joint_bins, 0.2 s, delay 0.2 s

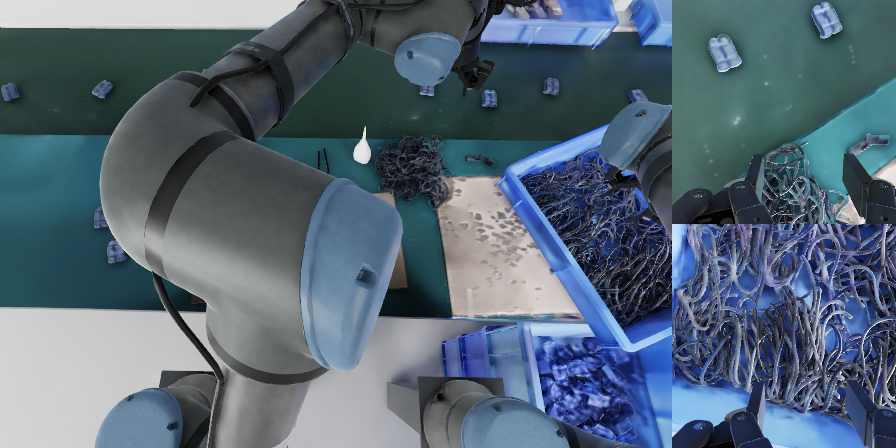R joints -111 -92 -117 -61 91 30, 381 -527 152, 1 2 -100, -78 -62 -2, 56. L joints -115 -126 -72 -58 82 4, 638 -238 172, 16 -23 -96, -52 -84 11, 56. Camera 91 -14 769, 37 1 -93, 2 -100 -1

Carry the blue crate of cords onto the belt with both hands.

108 132 125 128 127 120 164 114 115 145 127 127 145 164
